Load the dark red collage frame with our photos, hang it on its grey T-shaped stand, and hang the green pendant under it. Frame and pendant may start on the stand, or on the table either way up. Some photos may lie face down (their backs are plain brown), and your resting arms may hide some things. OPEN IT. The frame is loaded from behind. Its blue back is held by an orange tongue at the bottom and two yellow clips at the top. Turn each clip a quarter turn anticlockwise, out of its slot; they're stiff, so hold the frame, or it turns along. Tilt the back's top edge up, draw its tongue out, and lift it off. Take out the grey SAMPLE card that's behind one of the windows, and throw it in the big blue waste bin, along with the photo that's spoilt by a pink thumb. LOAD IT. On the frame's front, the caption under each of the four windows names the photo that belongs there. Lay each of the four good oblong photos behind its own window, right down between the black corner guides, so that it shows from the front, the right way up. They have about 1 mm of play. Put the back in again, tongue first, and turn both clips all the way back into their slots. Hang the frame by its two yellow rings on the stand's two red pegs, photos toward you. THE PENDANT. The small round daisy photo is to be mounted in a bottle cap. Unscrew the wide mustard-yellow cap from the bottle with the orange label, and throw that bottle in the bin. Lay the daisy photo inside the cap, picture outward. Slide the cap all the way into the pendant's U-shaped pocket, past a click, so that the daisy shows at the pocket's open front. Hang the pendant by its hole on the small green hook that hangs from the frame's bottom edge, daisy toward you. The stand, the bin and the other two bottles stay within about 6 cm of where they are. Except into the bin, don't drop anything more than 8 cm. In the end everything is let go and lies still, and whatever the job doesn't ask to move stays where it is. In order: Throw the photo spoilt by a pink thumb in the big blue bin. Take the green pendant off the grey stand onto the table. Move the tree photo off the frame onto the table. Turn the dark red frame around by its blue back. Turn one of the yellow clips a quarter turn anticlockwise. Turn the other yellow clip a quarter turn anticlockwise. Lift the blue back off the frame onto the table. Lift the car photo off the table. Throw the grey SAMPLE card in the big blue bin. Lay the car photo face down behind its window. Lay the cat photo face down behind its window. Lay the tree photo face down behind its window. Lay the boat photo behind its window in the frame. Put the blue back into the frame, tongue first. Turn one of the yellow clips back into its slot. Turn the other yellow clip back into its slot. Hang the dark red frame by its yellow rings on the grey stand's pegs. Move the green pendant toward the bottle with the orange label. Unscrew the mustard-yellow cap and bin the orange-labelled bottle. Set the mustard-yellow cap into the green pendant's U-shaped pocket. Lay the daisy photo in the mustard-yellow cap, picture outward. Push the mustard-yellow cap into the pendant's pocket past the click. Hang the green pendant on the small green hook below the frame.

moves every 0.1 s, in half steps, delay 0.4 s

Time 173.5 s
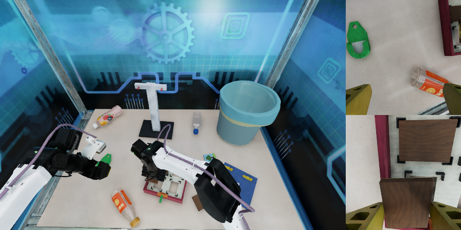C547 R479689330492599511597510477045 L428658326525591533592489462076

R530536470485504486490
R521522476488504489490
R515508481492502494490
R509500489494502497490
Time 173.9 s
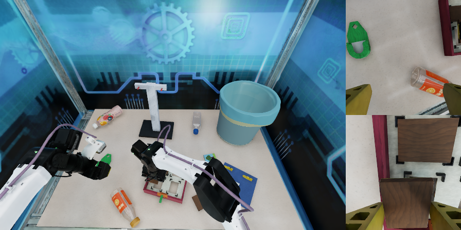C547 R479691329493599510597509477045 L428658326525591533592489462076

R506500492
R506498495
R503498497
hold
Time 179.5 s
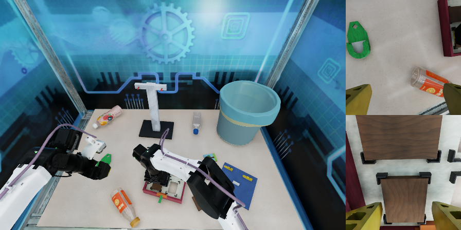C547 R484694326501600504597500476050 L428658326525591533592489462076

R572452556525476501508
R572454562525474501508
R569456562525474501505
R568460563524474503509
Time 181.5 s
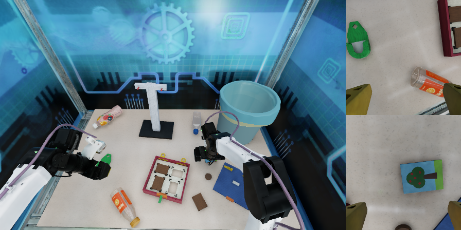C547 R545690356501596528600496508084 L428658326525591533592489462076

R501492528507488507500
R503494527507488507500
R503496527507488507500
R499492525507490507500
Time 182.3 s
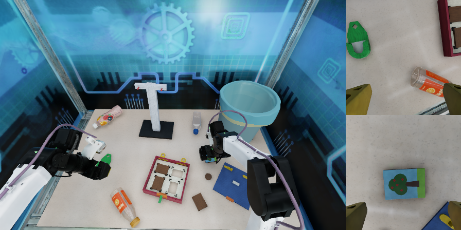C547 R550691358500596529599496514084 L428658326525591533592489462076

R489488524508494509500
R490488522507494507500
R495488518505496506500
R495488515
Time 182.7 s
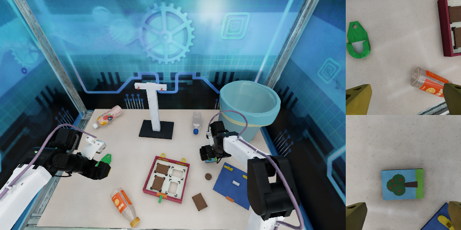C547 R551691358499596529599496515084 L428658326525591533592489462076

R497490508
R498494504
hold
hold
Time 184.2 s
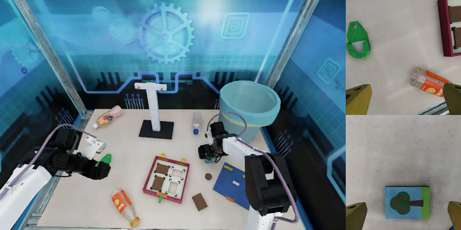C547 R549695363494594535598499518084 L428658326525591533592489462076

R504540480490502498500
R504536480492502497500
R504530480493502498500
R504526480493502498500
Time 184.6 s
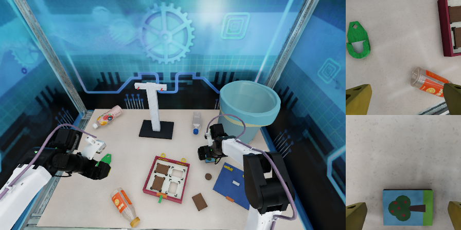C547 R549698363494593535598499518084 L428658326525591533592489462076

R505524479493502498500
R505524479493502498500
R505524479493502498500
R505524479493502498500
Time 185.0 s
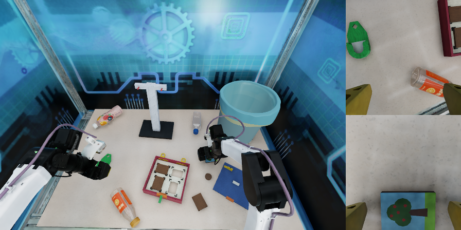C547 R549699363494594534598499518084 L428658326525591533592489462076

R504520480493502498500
R503512489
R503504494
R501502499
hold
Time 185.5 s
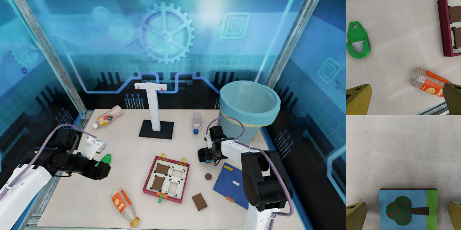C547 R549701362495594533598499518084 L428658326525591533592489462076

R501500499500500500460
R500500500500500500460
R501500499500500500460
R501500499499500499460
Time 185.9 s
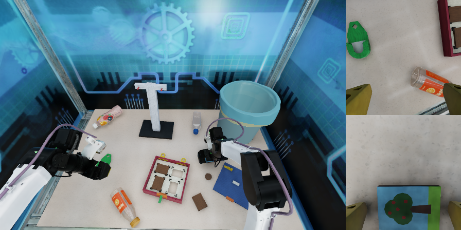C547 R549702361495595532598499518084 L428658326525591533592489462076

R501500499500500500460
R501500499500500500460
hold
hold
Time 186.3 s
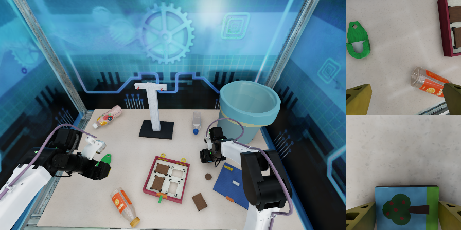C547 R549702361495595532598500518061 L428658326525591533592489462076

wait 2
R501492501501500499490 L513488494509502486500
R500484503504500499490 L526474487516504472500
R500468506506500500490 L536462483525506462500
R500452506508500500490 L547448490532508452500
R494424503506500503490 L553446496535510449500
R487398501504500504490 L555444499535510447500
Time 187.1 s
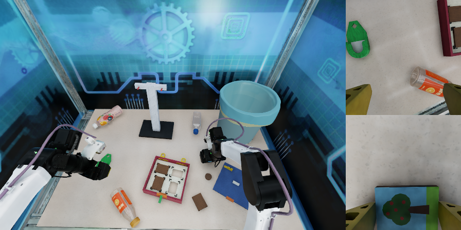C547 R549702361495595532598500518061 L428658324528590534592486462076

R465386491496502514490 L552444501534510451500
R441386486492502524490 L548442502532510452500
R429404472486502529490 L544444506529510458500
R414418456478500533490 L542446505528510459500
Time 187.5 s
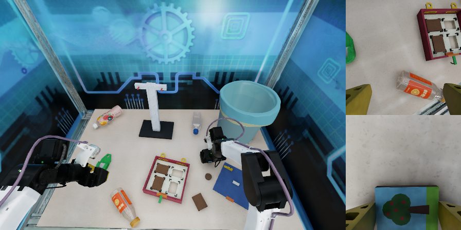C547 R549700360495595530598500518061 L433653319546577544587473458076

R406420447476500536490 L542446502530510459500
R409418450478500536490 L538446501530508462500
R408416451477500537490 L535442500530508462500
R406414450477500537490 L535438500532508461500
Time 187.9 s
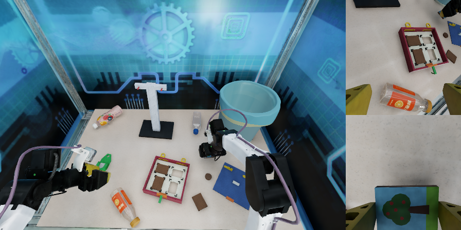C547 R544690359487596526599509514061 L438648318560562551579462453076

R410414452477500537490 L534442502529510463500
R409418447475500538490 L534440499530510462500
R408418443474502540490 L536434498530510462500
R411422446474502537490 L533436495532510463500
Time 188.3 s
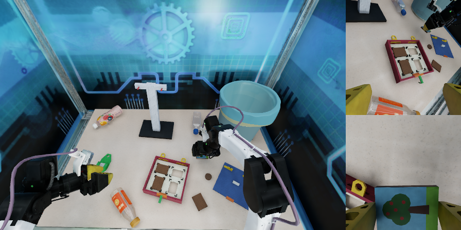C547 R532683355474595516596525511061 L442644316570546555572454447076

R408418446474500537490 L534430490532510463500
R407414444474500540490 L536428489533512462500
R412420447473500538490 L533430489533510465500
R411420443471500540490 L524440494527508473500
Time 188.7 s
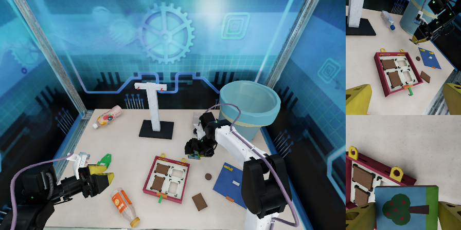C547 R523677350461592508592538507061 L445642315575531558565449443076

R408418443471500540490 L514446498522504483500
R412422445473500538490 L507454502518502490500
R409418444471498540490 L506464500516502494500
R409414444471498540490 L504472499514502495500
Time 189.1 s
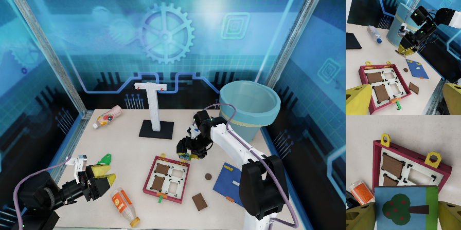C547 R512670345448586499586552501061 L449637313581513557554446436076

R413412449474500540490 L504474499513502496500
R412412447472500541490 L504478499511502498500
R411408449472500541490 L503484500509502498500
R415408453477498543490 L500490500507500499500
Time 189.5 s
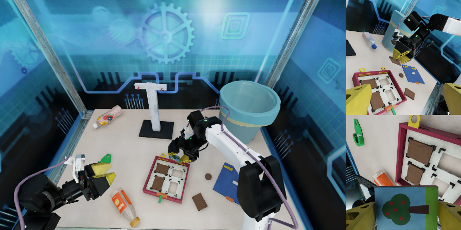C547 R500664340436576490577563493061 L450634313582507557551445434076

R413404452478498544490 L500496500
R412402450478498544490
R418402450479498543490
R416394449481498547490
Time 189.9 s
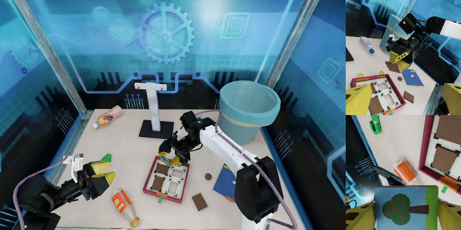C547 R489658334427565482568571481061 L451631313582503557550448431076

R419390449482498549490
R425390452485498546490
R442398463491496538490
R452400468494494535490
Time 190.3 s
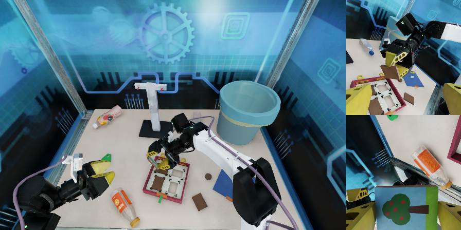C547 R478653329418552476557576469061 L451630313582502557550449430076

R459406470495494534490
R462412464497494532490
R465416461500492530490
R471416465503492527490
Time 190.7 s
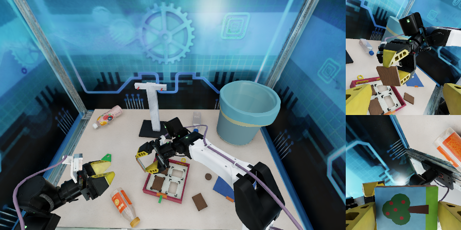C547 R468648325411538475545579459061 L451630312582502557550449430076

R476416468504490526490
R479418468506490524490
R481422464506490524490
R482426462504490523490
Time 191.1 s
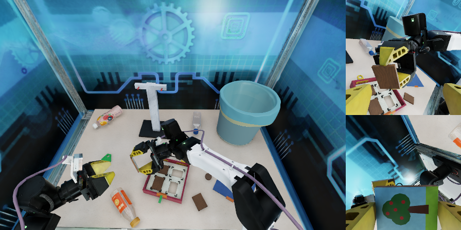C547 R463645324408530475538579453061 L451630312582502556549449430076

R485430462506490522490
R490430468509490519490
R494432470510490518490
R497436470511490515490
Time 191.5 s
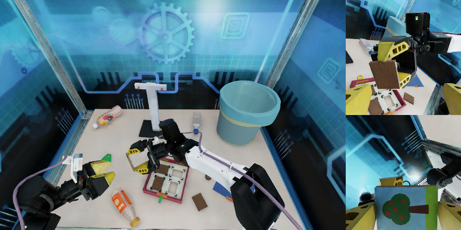C547 R460642323406524475534580450061 L451630312582502556549449430076

R497438470511490515490
R499440469512490513490
R497446473512490513490
R498462483508494509490
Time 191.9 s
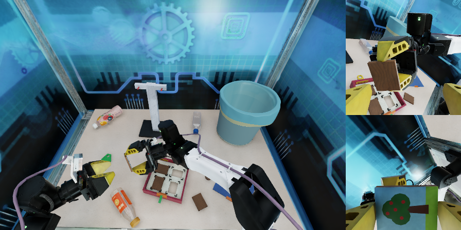C547 R459641323406522475532580448061 L451630312582502556549449430076

R499482496504496504490
R497494503
R498496504
R497498506
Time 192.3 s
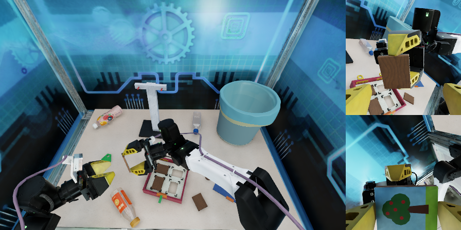C547 R459634318406517472529584453061 L451630312582502556549449430076

R498502504
R498506504
R500508503
R500508503
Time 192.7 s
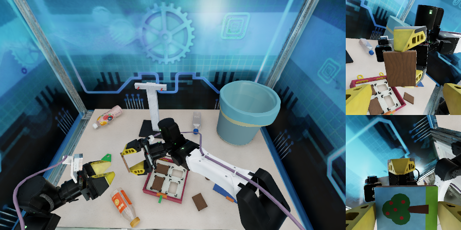C547 R458633318406516471529584454061 L451631312582503556549449430076

R500510503
R500510503
R500510503
R500508503 L511504512
R500508503 L520508522499500499500
R500506503 L519508524
R500506503 L514502533503494497500
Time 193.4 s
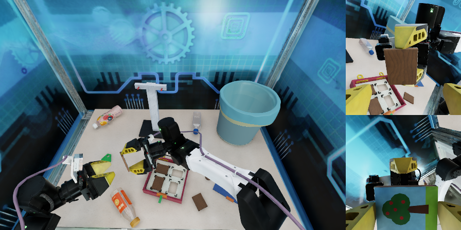C547 R458633318406516471529584455061 L451631312582503556550448430076

R500506503 L511490533507490496500
R500504503 L510484529510492496500
R499504501 L510482526510492496500
R499504501 L507482526510492496500
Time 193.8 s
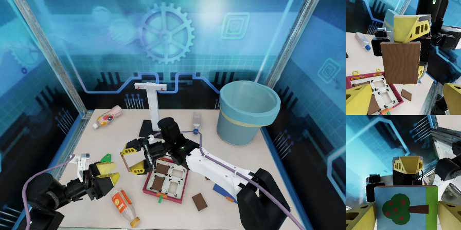C547 R458633318406517471529584454061 L454634313584506554548445431076

R499504501 L507482523510494496500
R500504503 L509482525509494495500
L510482523509494495500
L512480522510494496500
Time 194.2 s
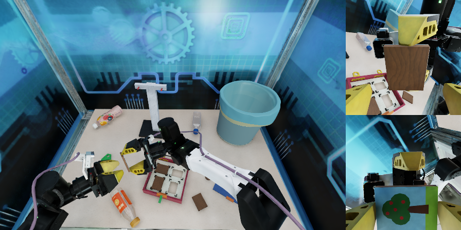C547 R458633318406517471529584454061 L457635316584505554548446431076

L506480519510494496500
L499478517510494496500
L496476514510494496500
L498476513510496496500
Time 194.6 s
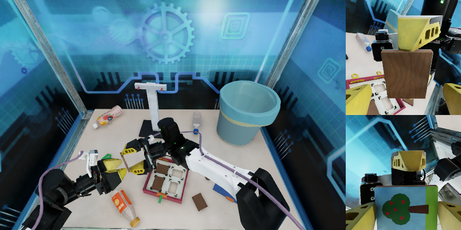C547 R458633318406517471529584454061 L459635317584505555548445432076

L498478513510496496500
L497478511510496496500
L498478510507496496500
L497482506507498496500
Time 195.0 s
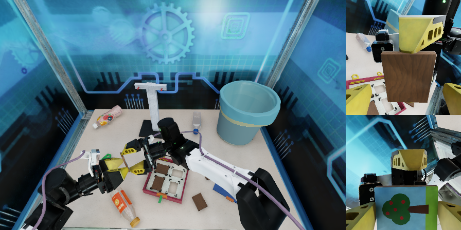C547 R458633318406517471529584454061 L459635318583506555549445432076

L498486504
L500490503
L500496500
hold
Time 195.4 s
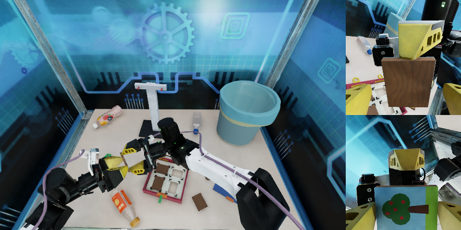C547 R458633318406517471529584454061 L459634319583503556549447431076

hold
L501498499499500501460
L501498499499500501460
L500498500499500501460
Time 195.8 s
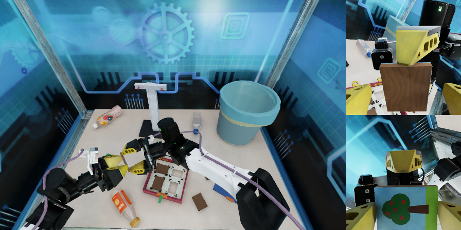C547 R458633318406517471529584454061 L459633319583501556549448430076

L499498501500500500460
L500498500500500500460
L501498499500500500460
hold
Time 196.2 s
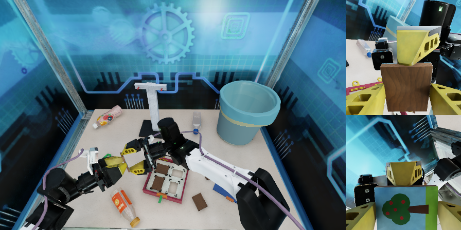C547 R458633318406517471529584454061 L459633319582502557549447430045

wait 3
R499500501500500500515
R499500501500502500515
R499500501500500500514
R500500500 L500504500
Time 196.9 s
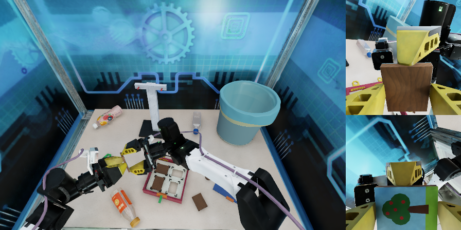C547 R458633318406517471529584454061 L459633319582502557549447430045

L500508500
L499508499
R521496505 L490508492
R542494513 L481506485
